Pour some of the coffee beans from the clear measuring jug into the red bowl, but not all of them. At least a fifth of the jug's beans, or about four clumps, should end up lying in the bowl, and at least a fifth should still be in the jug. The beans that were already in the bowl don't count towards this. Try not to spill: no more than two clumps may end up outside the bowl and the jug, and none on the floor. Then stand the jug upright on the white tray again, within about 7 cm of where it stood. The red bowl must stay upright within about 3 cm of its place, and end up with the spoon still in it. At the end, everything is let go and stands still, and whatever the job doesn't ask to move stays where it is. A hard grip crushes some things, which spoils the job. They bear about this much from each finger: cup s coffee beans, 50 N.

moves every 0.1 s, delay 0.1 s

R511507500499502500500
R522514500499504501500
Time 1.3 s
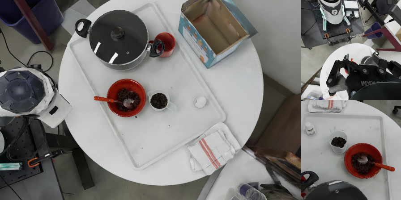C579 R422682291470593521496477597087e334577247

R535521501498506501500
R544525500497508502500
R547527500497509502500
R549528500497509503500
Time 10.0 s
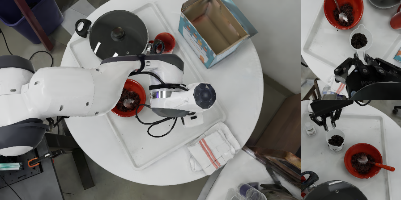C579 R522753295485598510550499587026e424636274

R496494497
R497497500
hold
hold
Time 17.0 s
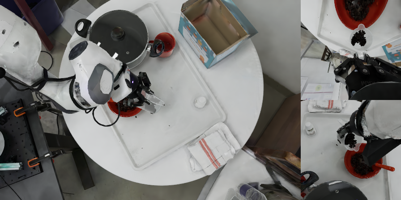C579 R500733297558579478536500593026e390606301

hold
R507506498502501505490
R511504499503501507490
R520505498506502512490
R522497497506501510490
R527500497508502514490
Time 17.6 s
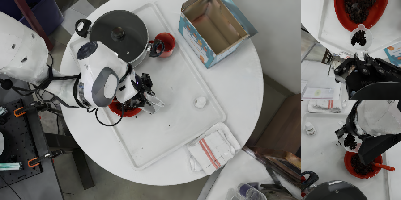C579 R503737297549585479538501592026e397604291

R528508496509502518490
R529518498511503522490
R532524499512504523490
R532530499512505523490
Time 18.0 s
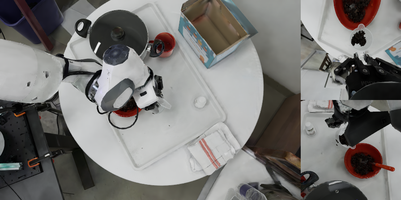C579 R510736295529594485541501591026e406604275

R533537500513505523490
R531544502513506523490
R530547502514507523490
R527548502514507523490
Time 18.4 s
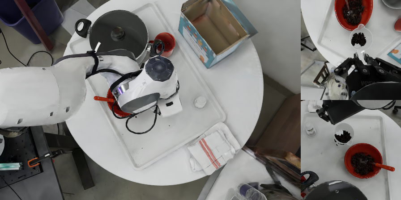C579 R515740294505600496544501590026e416613265

R525547502514507523490
R521547501513507521490
R517546500511507518490
R514545500508507515490
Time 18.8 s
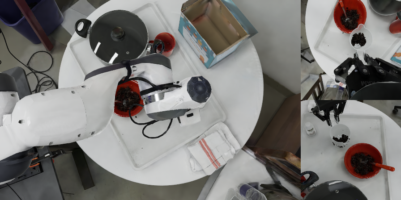C579 R519745294482598510547500588026e424629261

R511542499506506511490
R510539499503505507490
R507537498501505504490
R505535497500505502490
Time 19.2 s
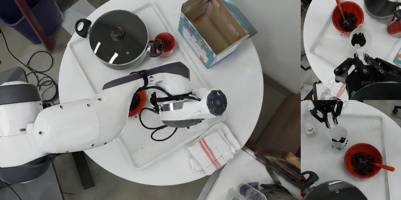C579 R521750295474595516549498587026e428643260

R503533497499504502490
R501532496498504502490
R500529496498504502490
R499528495497504501490
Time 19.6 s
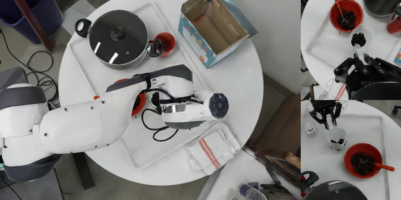C579 R522753295474595517549498587026e429647260

R499526496497504501490
R498525496497504501490
R499524495497504501490
R499524495497504501490
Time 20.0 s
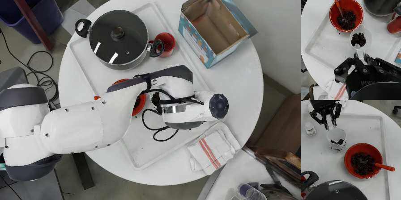C579 R522754295473595518549497587026e429649260

R499522495497504501490
R501517496497503500490
R502509497497503499490
R504502499498502499490
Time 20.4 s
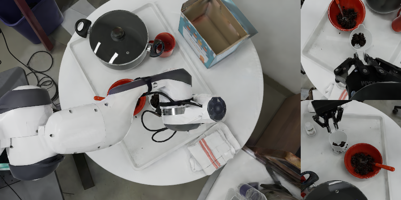C579 R521760294472595517551499586026e429652261

R503499500
hold
hold
hold
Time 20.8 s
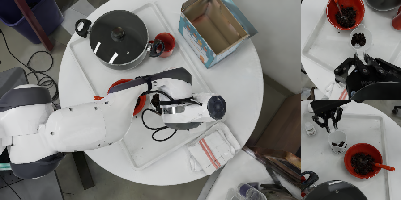C579 R522759294473595516552500585026e429653261

R499500499500500500536
R499500499500500500536
R499500499500500500536
R499500499500500500528
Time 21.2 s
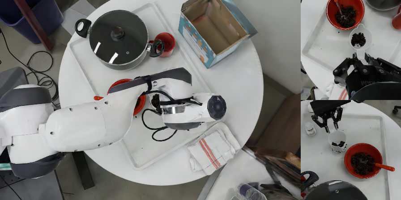C579 R522759294473595516552500585043e429653261

R499500499500500500519
R498500499500500500510
hold
R498500499
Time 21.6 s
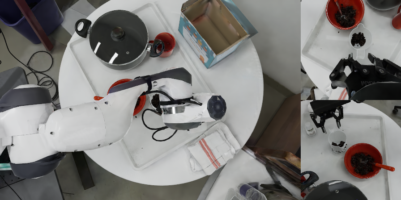C579 R522760294474595516552500585062e429653261

R498500499
R498499499
R499498499
R499498499
R499497500
R499497500
R499490500500499500516
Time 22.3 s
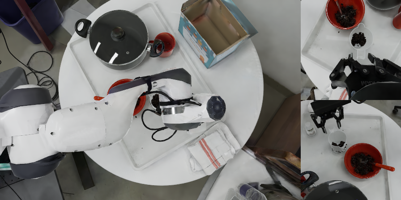C579 R522760294474595516552500585062e429652261

R500483500500499500516
R501470499500499500524
R501459498500500501514
R499444498500500502507
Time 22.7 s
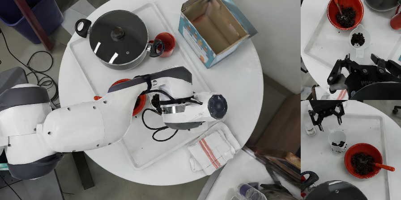C579 R524754294476596516552499585088e429648261

R495433499
R493448500501500503500
R491467502501500503500
R490487503502500503500
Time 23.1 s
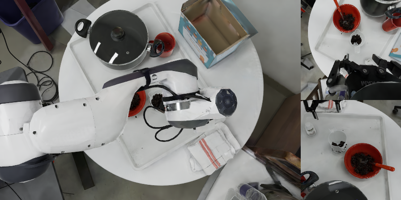C579 R525737293477596515552500585087e428640260

R490499504502500504500
R491502505502500504500
R494501505502500503500
R496499505502500502500
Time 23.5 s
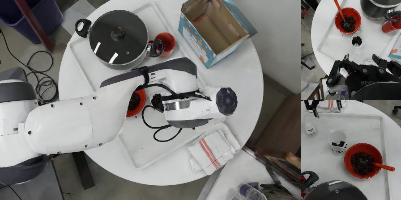C579 R523737293474596515552501586087e427638260

R499499503
hold
hold
hold
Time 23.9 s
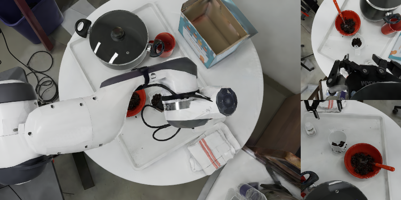C579 R522737293473595516552500585087e427638260

R502500501
R502500501
R502500501
R502500500
R502501500
R502501500
R501502500
R501502500
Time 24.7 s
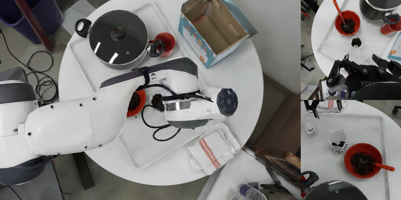C579 R522737293473595516552500585087e427638260

hold
hold
hold
hold
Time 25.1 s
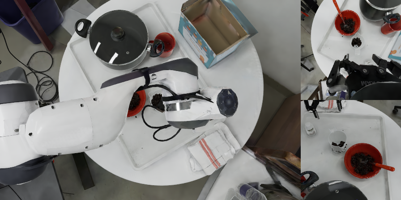C579 R522737293473595516552500585087e427638260

hold
hold
hold
hold
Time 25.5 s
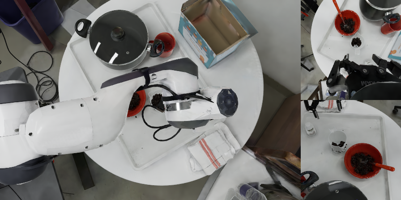C579 R523737294473595516552500585087e427639260

hold
hold
hold
hold
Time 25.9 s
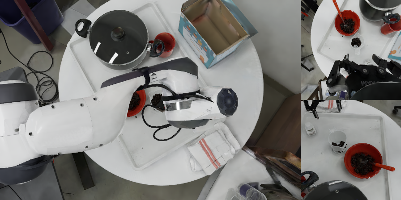C579 R522737294473595516552500585087e427639260

hold
hold
hold
hold
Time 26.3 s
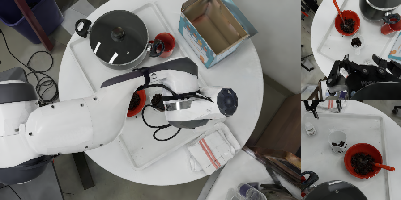C579 R522737294473595516552500586087e427639260

done
